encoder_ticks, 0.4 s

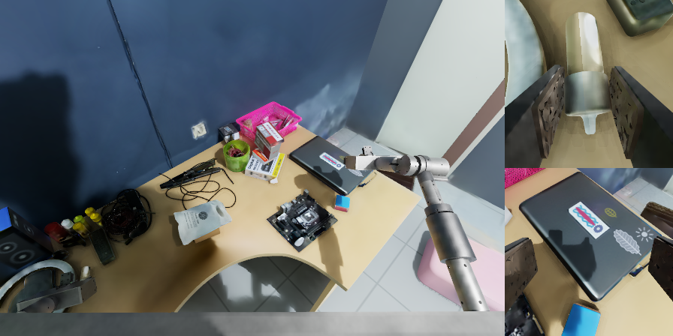R joints 113 -102 -67 -79 9 52 -6, 727 -397 216, 73 0 -68, 0 -100 0, 78. L joints 118 108 -83 -91 22 28 -44, 348 553 39, 57 16 -81, 28 -96 0, 29. Torso joints 397. Base. Camera 83 -1 862, 69 0 -73, 0 -100 0
3336,889,1288,1151,2153,2636,1983,78,3393,3273,1099,1016,2302,2367,1547,29,397,0,0,2048

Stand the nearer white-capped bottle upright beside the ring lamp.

3336,889,1288,1151,2153,2636,1983,78,3333,3109,1186,935,2080,2621,1624,18,397,0,0,2048
